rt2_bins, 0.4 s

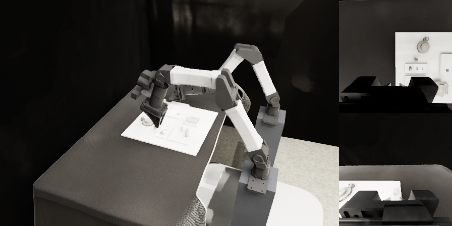R 535 -116 57, 97 0 -25, 0 -100 1, 25. L 452 242 126, 31 -1 -95, -1 -100 1, 26. Camera 22 1153 819, 33 -78 -53, -92 -39 0

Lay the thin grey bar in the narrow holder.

0 138 128 120 128 129 124 166 128 128 128 128 128 128 163
